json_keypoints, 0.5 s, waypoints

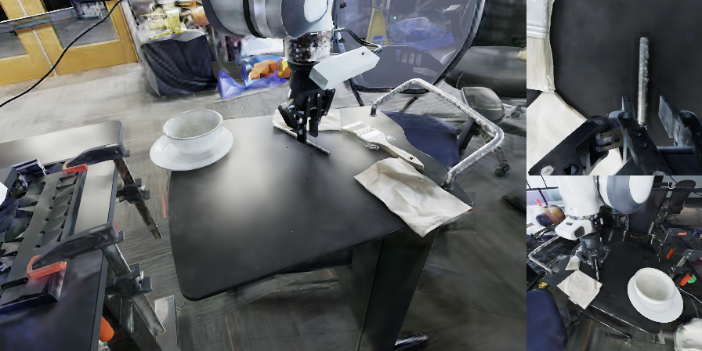R 576 119 28, 0 0 -100, -94 -35 0, 31. Camera 334 -423 388, 19 76 -62, 95 -30 -9
{"arm": {"points": [576.0, 119.4, 148.0, 600.0, 128.0, 28.0, 552.2, 110.3, 28.0]}}

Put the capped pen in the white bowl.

{"arm": {"points": [575.5, 123.8, 134.8, 599.6, 132.7, 14.8, 551.6, 114.6, 14.8]}}
